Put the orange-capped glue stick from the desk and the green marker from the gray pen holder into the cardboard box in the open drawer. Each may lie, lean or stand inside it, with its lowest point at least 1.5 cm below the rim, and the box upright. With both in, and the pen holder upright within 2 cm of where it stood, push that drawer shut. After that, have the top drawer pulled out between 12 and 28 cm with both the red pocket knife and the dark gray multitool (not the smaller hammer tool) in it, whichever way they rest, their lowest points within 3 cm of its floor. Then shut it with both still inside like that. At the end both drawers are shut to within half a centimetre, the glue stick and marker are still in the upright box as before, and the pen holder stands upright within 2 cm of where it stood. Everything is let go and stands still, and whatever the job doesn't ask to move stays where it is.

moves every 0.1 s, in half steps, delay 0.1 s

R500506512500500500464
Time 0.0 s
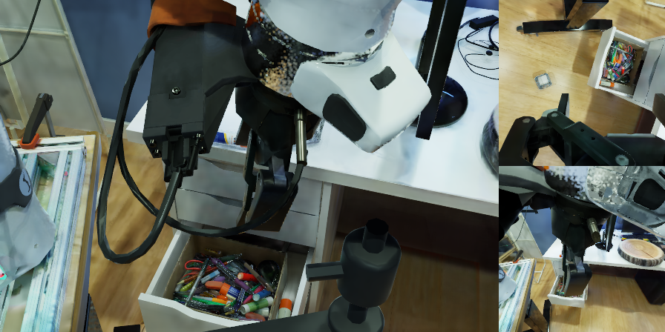C543 R496595344477595522497477597087e407486368

R500510522498502498464
R497524557495504497467
R498538587493508495477
R493552631491512493486
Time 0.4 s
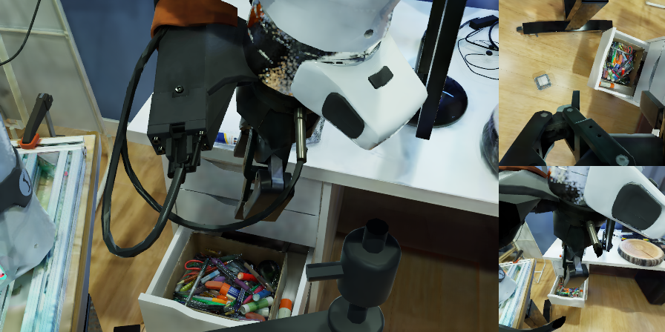C543 R496597347477595521497478598062e406486368

R489562658490514489494
R484566675490516487500
R481568679490516485500
R480568677490518485500
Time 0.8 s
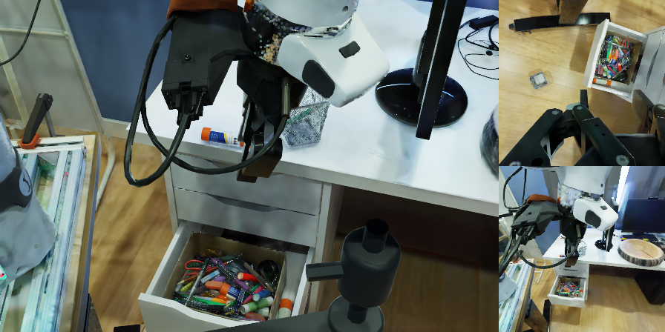C543 R496608373480597516502484599051e404486370

R480568674490518487500
R481568671490518487500
R485570669490518487500
R489574670490520489500
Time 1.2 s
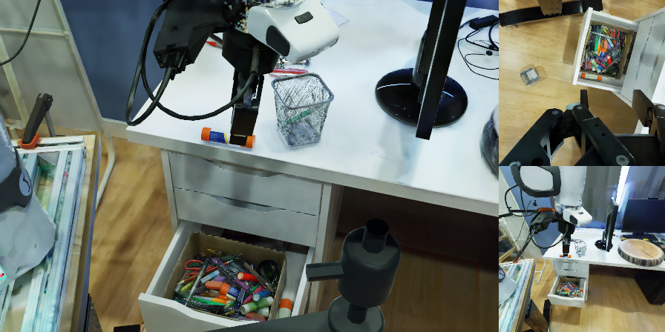C543 R493618400488599511507490599051e406486374

R491580670489520492500
R494582671489518492500
R496586673491518493500
R498584677491518493500
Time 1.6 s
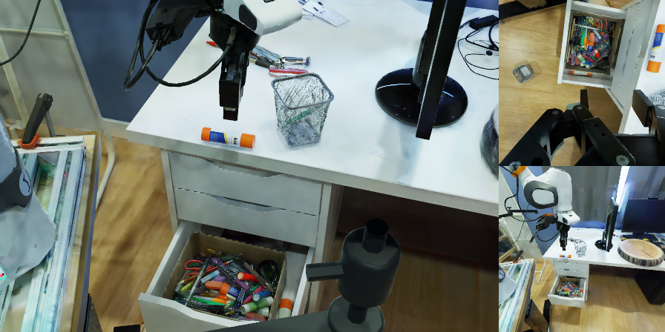C543 R491627422494600506513495599051e414486380

R503584678491518493500
R506578663493516495500
R508574649493514497500
R510558610496512499500
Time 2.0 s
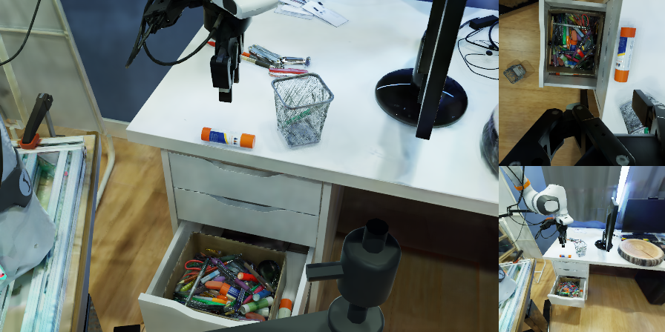C543 R489637446499600501519499598051e429489390

R513544581498510500500
R514528546498508500500
R516514522
R513506508
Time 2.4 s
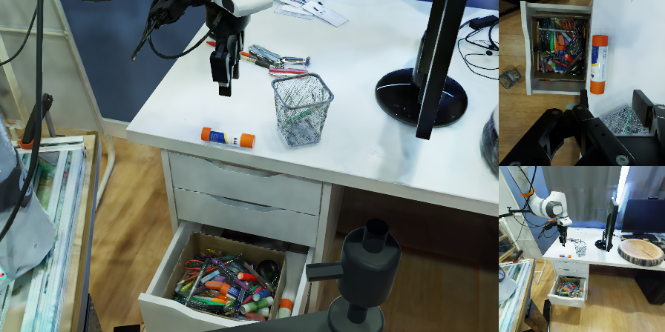C543 R489644458499600500523500597051e439493396

R512502502
R508500501
R508500501
R504500501
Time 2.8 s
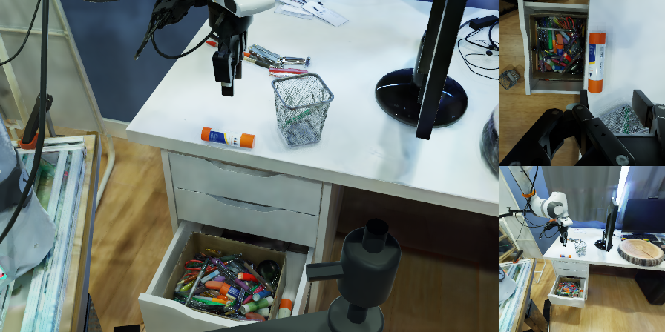C543 R490644459499600500524500597051e440494397

hold
hold
hold
hold
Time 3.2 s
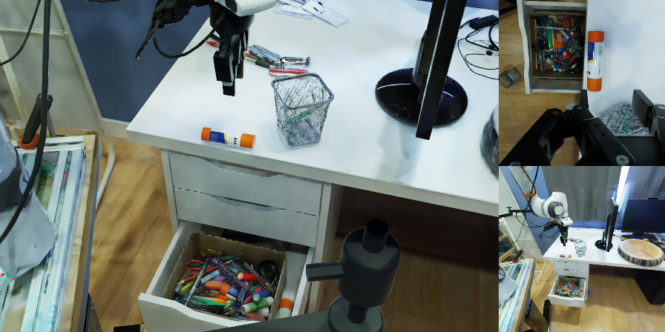C543 R490644459500600500525500597051e440494397

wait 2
R498512498
R495526497
R491564497
R488598500
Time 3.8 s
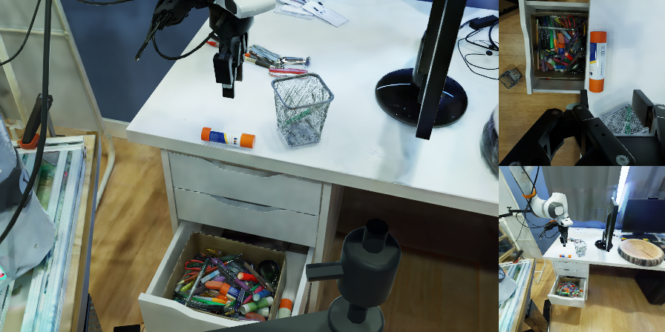C543 R490647458500600498524502597051e443496399

R487628504
R485646507
R491630510
R498610512
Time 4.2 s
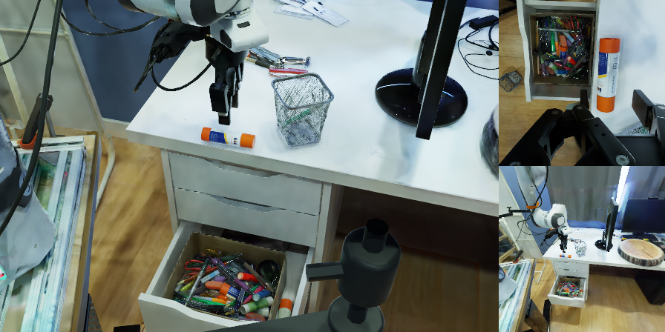C543 R487662457500600498524503597051e450502406

R504580513
R507558515
R506532513506500497500
R506516513506500497500
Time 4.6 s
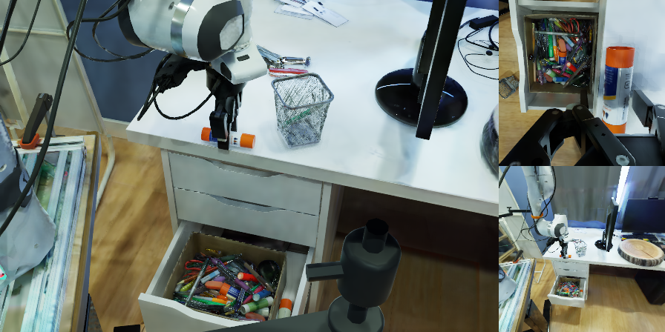C543 R487675457499600497524503597051e457511413

R504504510506500497500
R502498510
R501498508
R499498506
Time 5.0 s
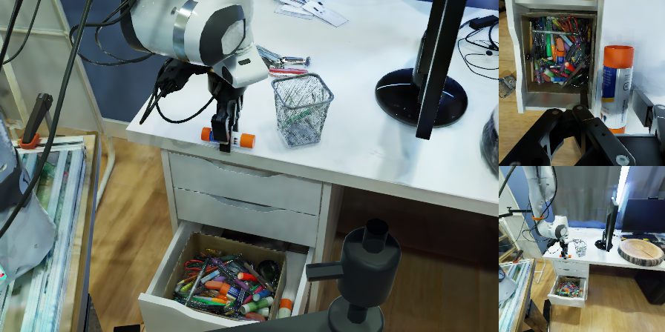C543 R488676457499600498524502597051e458512415

R499498504
hold
R495500497
R495500497
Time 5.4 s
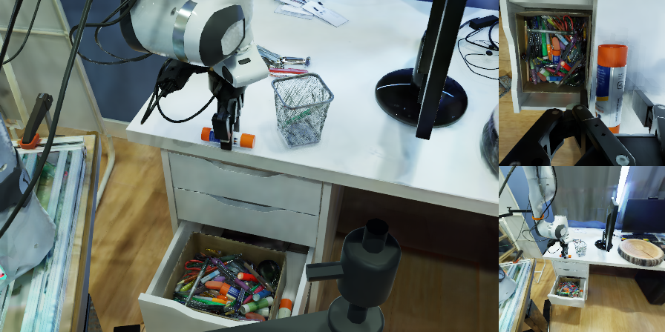C543 R488676459500600500524500597051e458512415

R495500497
hold
hold
hold
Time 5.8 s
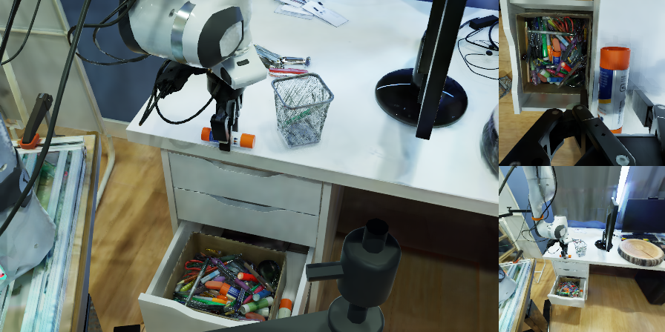C543 R487676458500600500524500597051e458513415

hold
R502498500500500500460
R502498500500500500460
R500498500500500500460
R500498500500500500461
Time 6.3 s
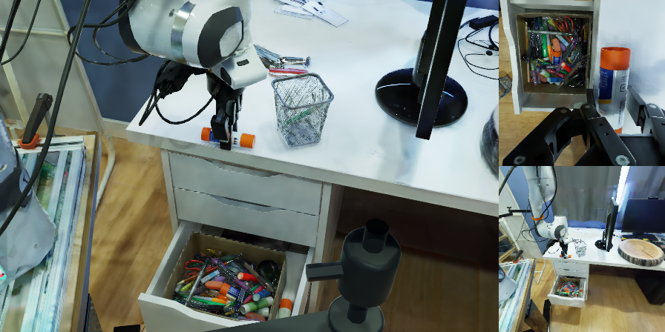C543 R487676458500600500524500597030e458512415

R502498500500500500469
R500498500500500500473
R500498500500500500473
R500498500500500500473
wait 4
R500486500
R500474500
R499442494
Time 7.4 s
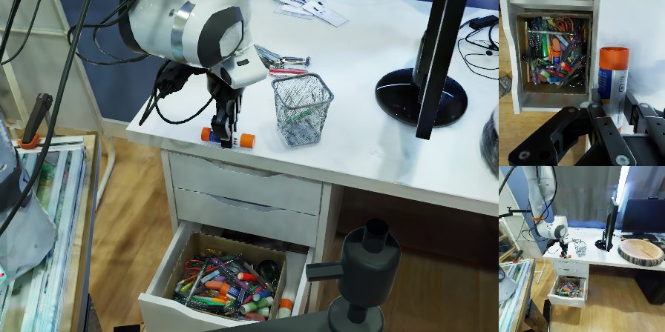C543 R488676458500600500524500597027e457512414

R496412488
R482406452496500501490
R470410418492500501490
R457452373490500502490
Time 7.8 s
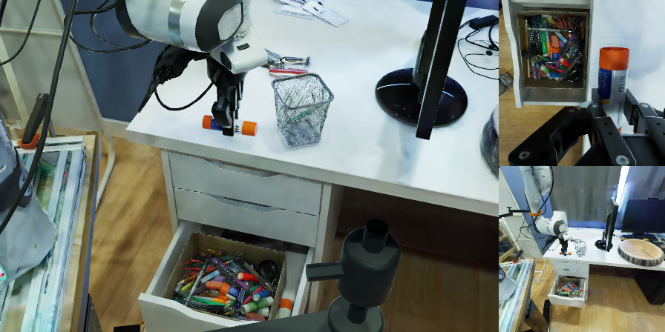C543 R488667457502600500525499597027e454506410

R446494343488500502490
R452552344490500502490
R461596360492500501490
R474638401496502501490
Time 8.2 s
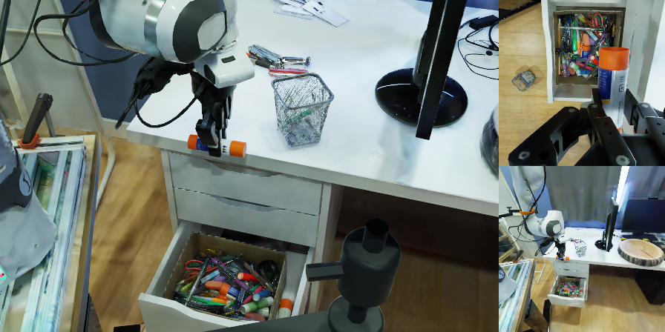C543 R482666436501600495526505596028e450502406

R485670434496504503490
R499696458
R509712468497502505490
R518720477
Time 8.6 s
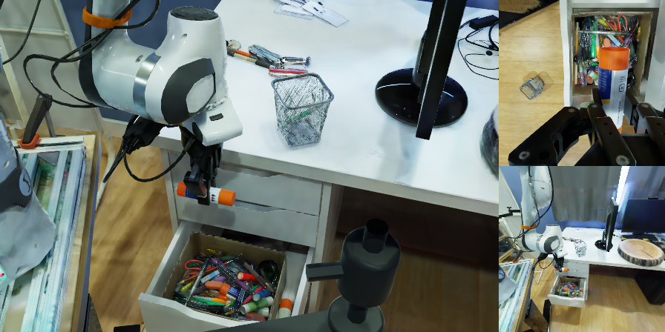C543 R478688424499600494528506596028e460520418

R521724480498504502490
R518726487
R511726492
R506722499
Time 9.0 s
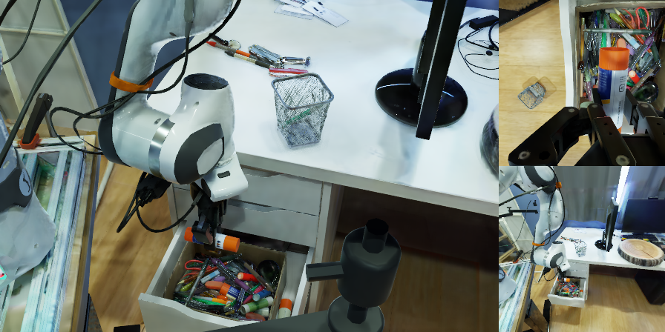C543 R480715421499600492530508595028e470547428

R503716504506500501490
R501690506506500501490
R501664508508500501490
R501630506506500499490
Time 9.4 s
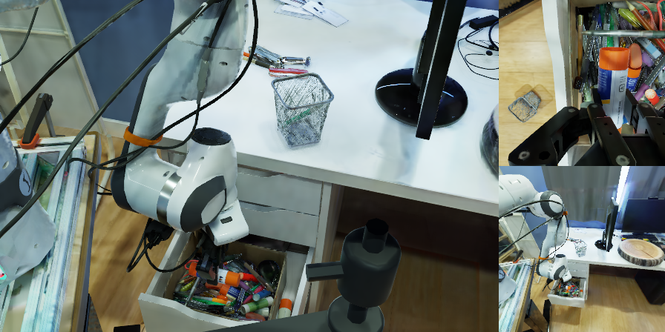C543 R480738420498600492530508595028e472570430

R503606506506500499490
R501584506
R499570506
R496552503
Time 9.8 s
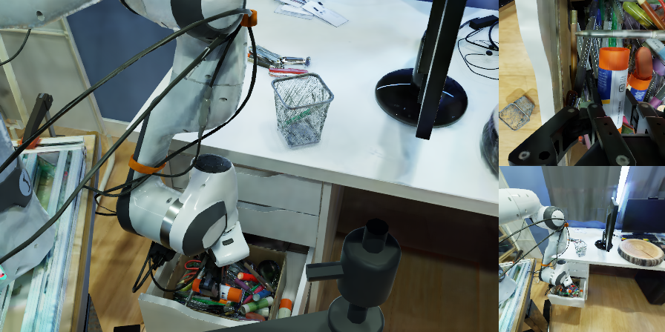C543 R480750421499600493530507595028e472583428

R494538501
R491528497503500504514
R491522497503500504513
R491518495503500504513
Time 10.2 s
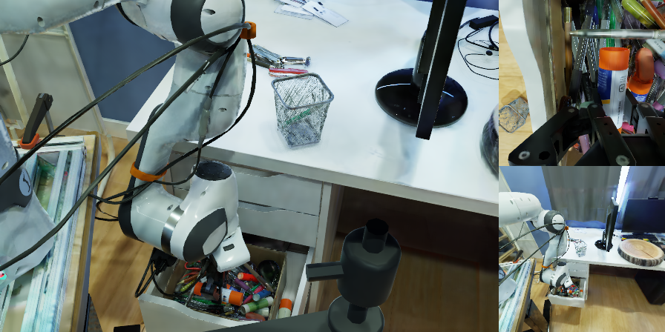C543 R481754422500600494530506595031e472587427

R493512495500500502507
R495506497
hold
hold
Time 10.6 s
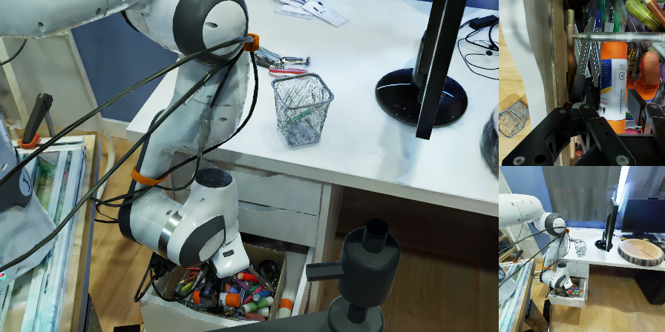C543 R480756421498600495530505595041e473589425

hold
hold
hold
hold
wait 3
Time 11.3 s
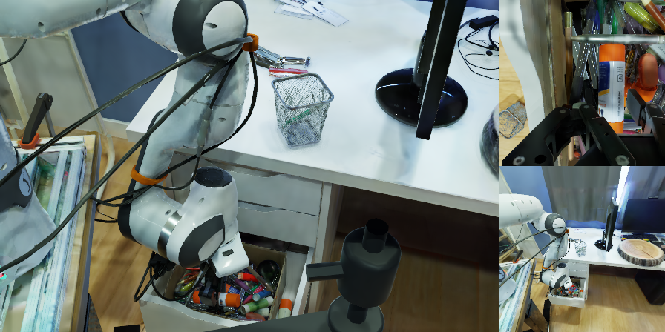C543 R480756422498600495530505595041e473589425

R501498496
R501498496
R503498495
R504496497
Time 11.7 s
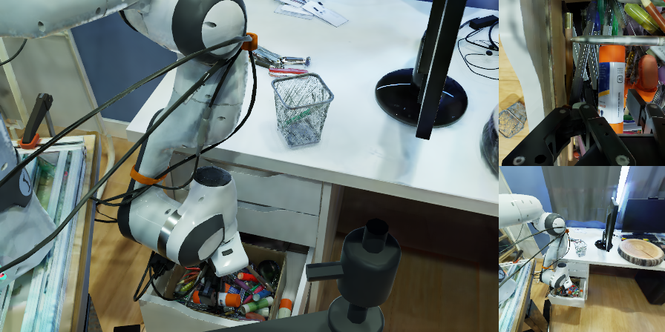C543 R480756421498600495529505595041e473589425

R502496498
hold
hold
hold
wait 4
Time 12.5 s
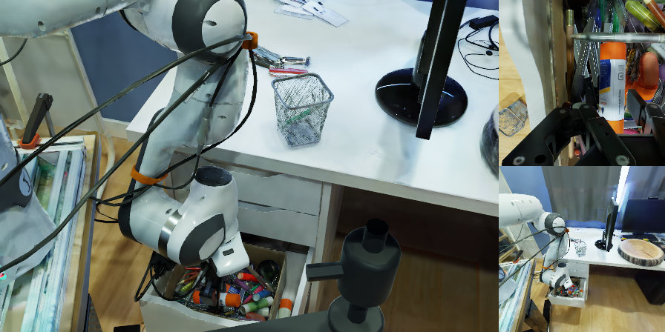C543 R480756421499600495529506595041e473588425

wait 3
R500490502
R500478502
R500444502
R502414502
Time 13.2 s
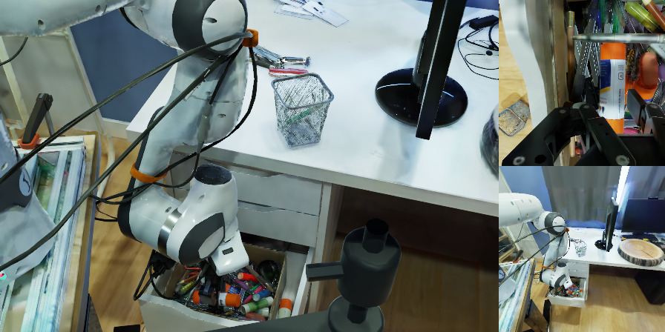C543 R480754421498600494530506595041e473585426

R507370505500502498479
R511336508501502496479
R514312512501502494482
R516298514499502492491
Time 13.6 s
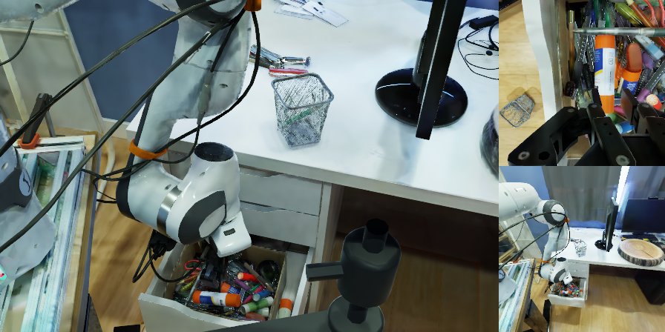C543 R482740422499600494531506595024e473572428

R516292514498502490500
R516290514498502490500
R514292512496502490500
R516294512496502490500
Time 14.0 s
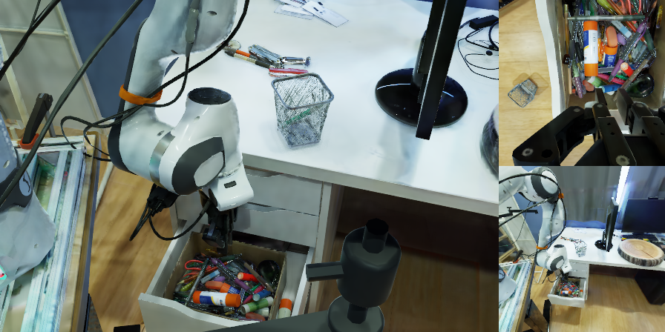C543 R485713425504600494533505594019e468546429

R518294511496502490500
R520294513497502492500
R521294515497500492500
R523294518499500492500
